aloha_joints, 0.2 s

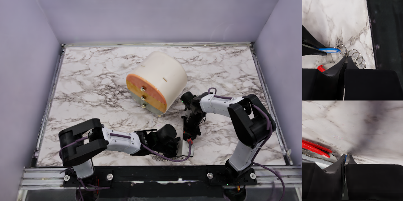R joints 30 102 52 -47 -22 36, 153 -116 14, -28 29 -91, -16 -96 -25, 4. L joints -71 97 41 17 18 21, 96 -91 37, -6 -80 -60, -98 14 -10, 3. Camera -164 38 965, 49 0 -87, -1 -100 0
[-1.244, 1.695, 0.716, 0.301, 0.321, 0.369, 0.03, 0.519, 1.774, 0.913, -0.813, -0.392, 0.622, 0.04]

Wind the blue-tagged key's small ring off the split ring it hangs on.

[-1.244, 1.699, 0.718, 0.317, 0.324, 0.371, 0.00, 0.514, 1.735, 0.871, -0.775, -0.395, 0.634, 0.00]
